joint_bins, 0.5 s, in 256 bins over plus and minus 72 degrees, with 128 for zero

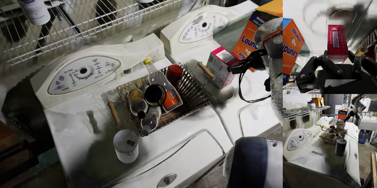R joints 9 18 -54 -109 61 130 -89, 579 -386 165, 60 9 -79, -20 98 -4, 66. Camera 197 179 773, 53 -20 -83, -36 -93 0

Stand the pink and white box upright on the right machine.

131 127 128 125 126 132 131 82
